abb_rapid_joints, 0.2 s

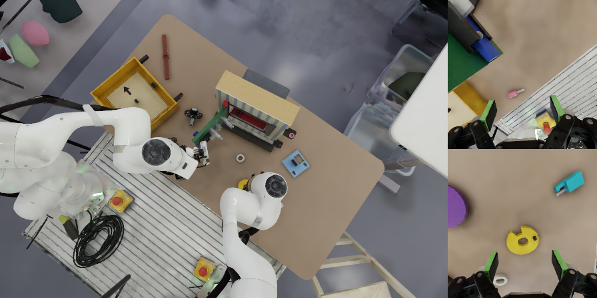R joints 24 -1 1 -137 14 134 122, 423 -179 49, -10 14 -98, -96 26 13, 81. L joints -83 -20 36 -131 17 116 -16, 351 85 185, 5 0 -100, -63 -78 -3, 81. Camera 361 -111 1267, 11 8 -99, 59 -81 0
T_ROB_R: MoveAbsJ [23.5,-1.3,1.1,-137.2,13.9,133.9,122.0], vmax, fine, tool0;
T_ROB_R: g_MoveTo 80.9;
T_ROB_L: MoveAbsJ [-83.1,-19.9,36.1,-130.7,16.8,115.9,-16.4], vmax, fine, tool0;
T_ROB_L: g_MoveTo 81.0;

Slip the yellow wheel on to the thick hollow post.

T_ROB_R: MoveAbsJ [24.4,-1.3,2.2,-138.0,9.0,136.1,125.2], vmax, fine, tool0;
